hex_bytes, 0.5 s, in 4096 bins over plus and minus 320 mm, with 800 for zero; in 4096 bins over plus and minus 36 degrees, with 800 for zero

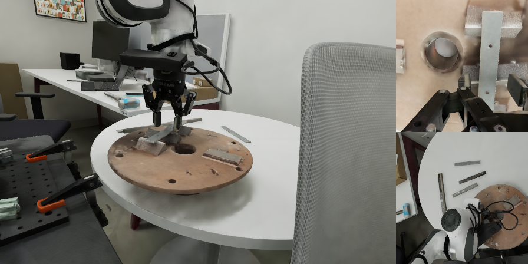R -62 178 526, -1 100 1, -93 -1 36, 46. Camera 298, 3 34 94, 100 -9 0

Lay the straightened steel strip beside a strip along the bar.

7FF80281D80080080072C
